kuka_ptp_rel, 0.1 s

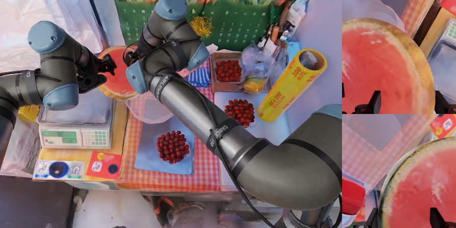R joints -51 -114 -78 -57 103 -177, 623 104 276, 11 39 -91, -64 73 24, 68. L joints -79 -88 -107 -59 78 163, 557 220 281, 28 -15 -95, -39 88 -26, 69. Camera 76 -8 979, 44 -1 -90, 0 -100 1

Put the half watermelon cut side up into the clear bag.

R: PTP_REL {A1 -0.50, A2 -0.07, A3 0.01, A4 -0.44, A5 0.40, A6 -1.27}
R: GRIP(68.0)
L: PTP_REL {A1 -0.72, A2 -0.25, A3 0.07, A4 0.24, A5 0.33, A6 -1.29}
L: GRIP(68.0)
